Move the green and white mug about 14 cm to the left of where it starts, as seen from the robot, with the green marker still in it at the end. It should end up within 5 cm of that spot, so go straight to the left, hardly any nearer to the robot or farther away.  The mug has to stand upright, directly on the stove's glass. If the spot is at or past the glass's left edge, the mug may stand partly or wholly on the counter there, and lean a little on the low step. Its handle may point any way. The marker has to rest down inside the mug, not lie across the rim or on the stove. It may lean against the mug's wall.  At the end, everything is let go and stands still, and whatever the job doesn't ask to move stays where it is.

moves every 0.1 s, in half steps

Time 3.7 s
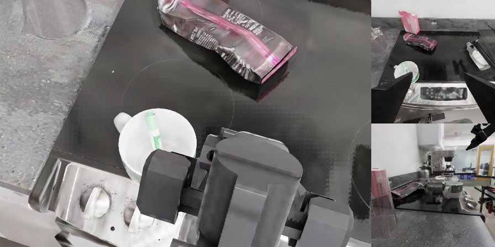C562 R517622304523565573595500470087

R494514508499502502495
R490528515495504505495
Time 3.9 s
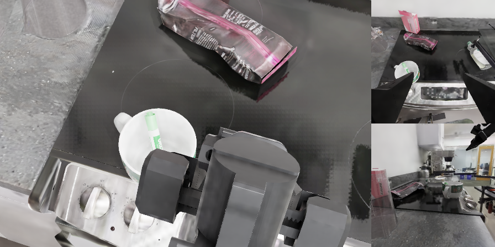C562 R517622304523565573595500470083

R481554530493508512486
R476570542490510517489
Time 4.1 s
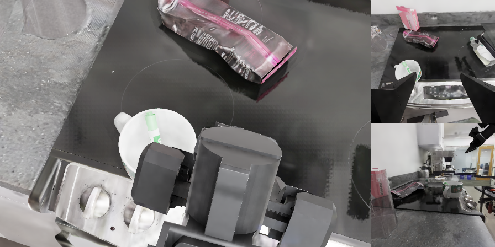C562 R515629308522569569594504466068

R468586550489512520480
R465594555487514522492
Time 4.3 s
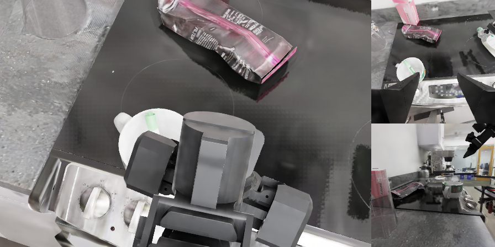C562 R511638313520573565592509462054

R464598557487514522475
R464598557487514522494
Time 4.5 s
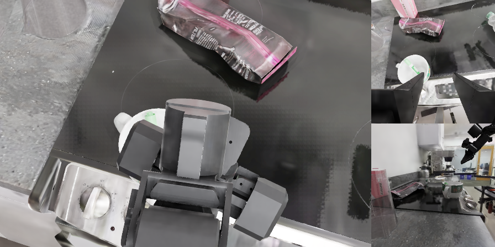C562 R507648319517577561589514457038

R468588550489512520484
R471576545491512519500
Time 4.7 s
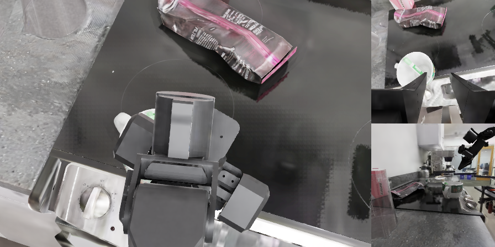C562 R504657323515581557586518452031

R478558535492510515494
R482546527494508510507
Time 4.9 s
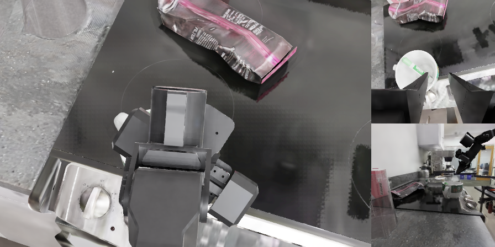C562 R503662326513583554584520449034

R488528518498504507500
R493518512
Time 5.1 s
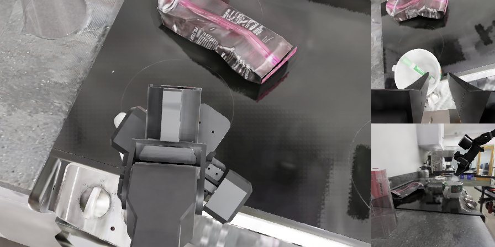C562 R501665328512584553583521448031

R498504507
hold
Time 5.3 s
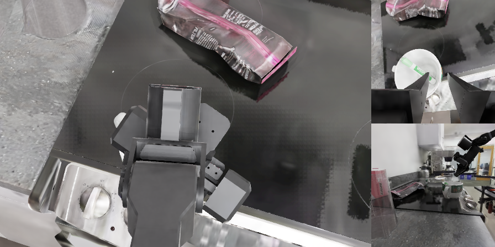C562 R501666329512584553582522448031

hold
hold
R502510506
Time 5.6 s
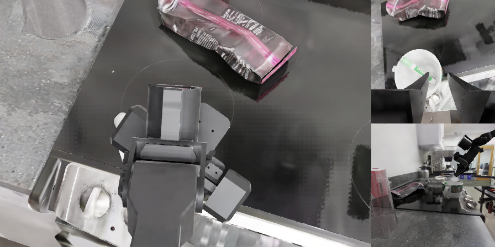C562 R501666329512584553582522448031

R498522509
R502536514
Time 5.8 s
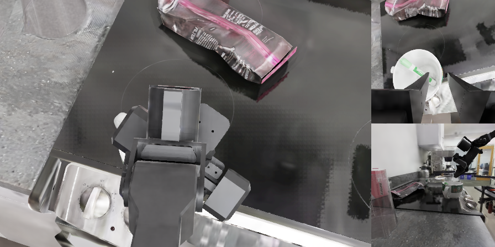C562 R501668330512584553582522448031

R503546518
R503548518
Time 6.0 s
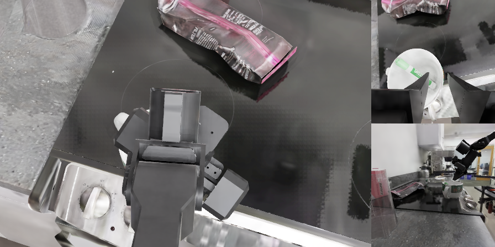C562 R501674332512584553582522448031

R504544515
R503536512
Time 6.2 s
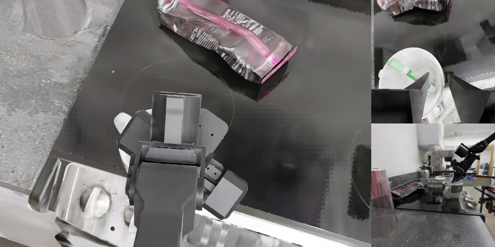C562 R502678333512584553582522447031

R503530510
R502518508
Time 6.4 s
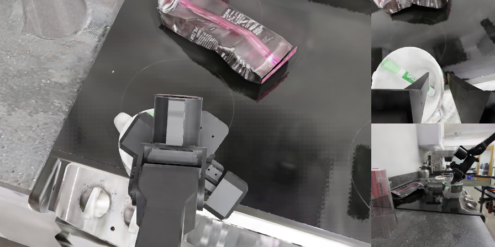C562 R502680334512584553582522447031

R501512504
R501506502498500501469
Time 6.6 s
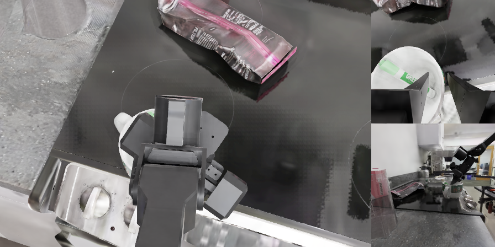C562 R502681334512584553582522447024

R500502500498500501469
R500500500500500500483
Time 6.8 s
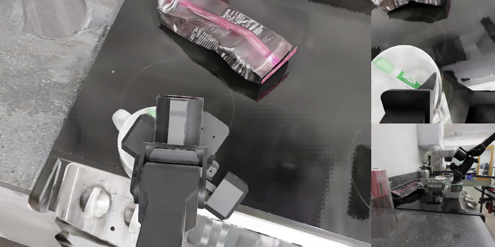C562 R502682334512585552582521447007

R498498501500500500493
R500500500500500500493
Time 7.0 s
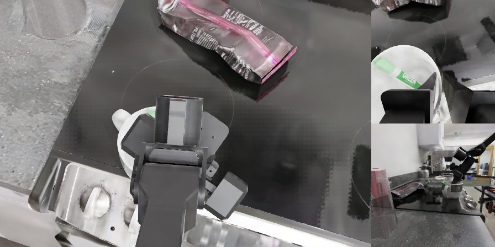C562 R502682334512585552582521447007

R501498502500500500493
hold
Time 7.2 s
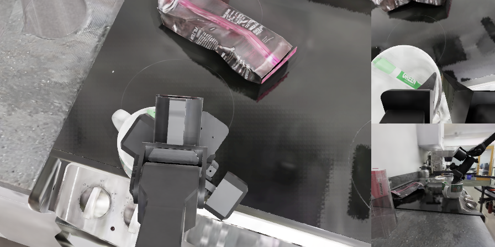C562 R502682334512585552582521447007

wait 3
R500492500
R500486500
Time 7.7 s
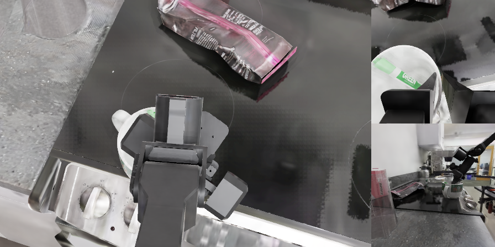C562 R502682334512585552582521447007

R498478501
R497468503
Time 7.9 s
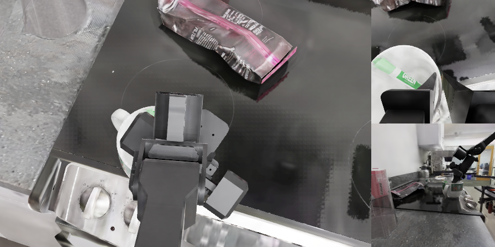C562 R502680334512585551582521447007

R495470503
R493472504
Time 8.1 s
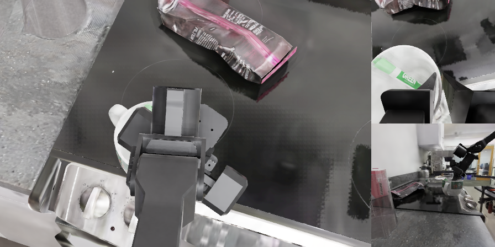C562 R501677334511585551582521447007

R495484503
R499492502
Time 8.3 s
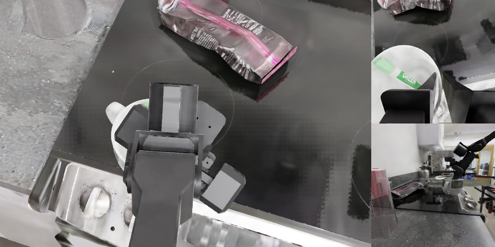C562 R500676334511585551582521447007

R501496502
R501496502
R501496502
R501496502
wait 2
R485496506
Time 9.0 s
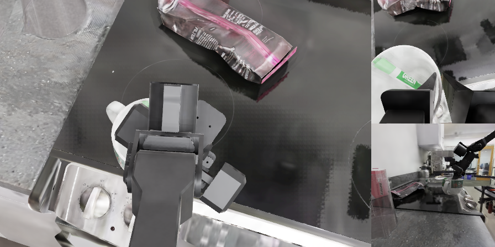C562 R500675335512585552582521447007

R472494510
R445492519
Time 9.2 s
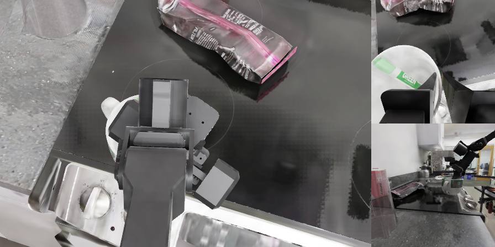C562 R497675336512585552582521447007

R431494522
R415494529
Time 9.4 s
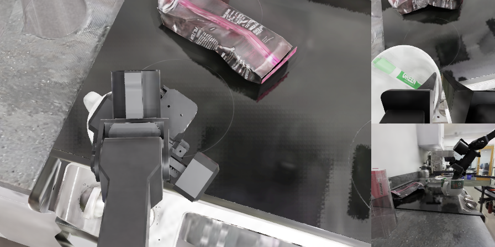C562 R489674339512585552582521447007

R409496532
R415498531
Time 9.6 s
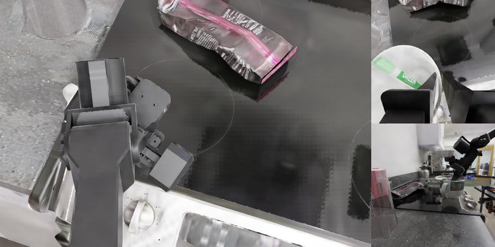C562 R480674342512585552582521447007

R424504526
R445516519
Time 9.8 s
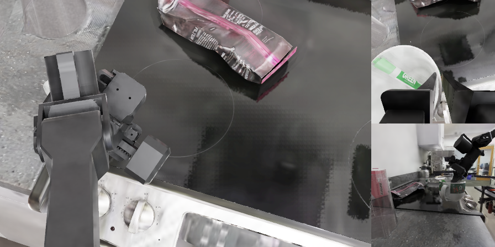C562 R474674344512585552583521447007

R462524514
R483528507
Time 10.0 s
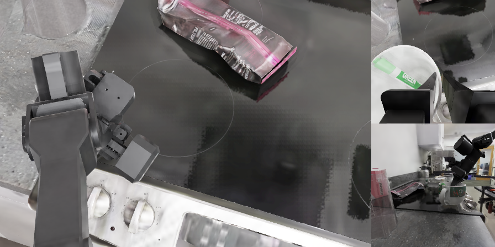C562 R470677345512585551583520447007

R494528502
R502522499
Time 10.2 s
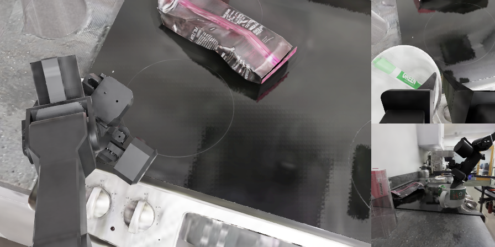C562 R470680346512585552582520447007

R502518499
R500512500
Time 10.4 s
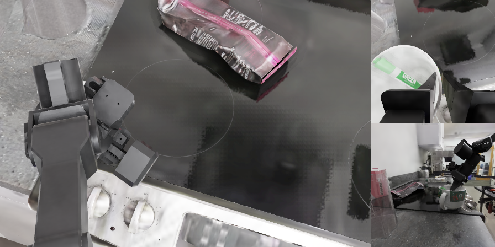C562 R470681346512585552582520447007

R500510500
R499506498
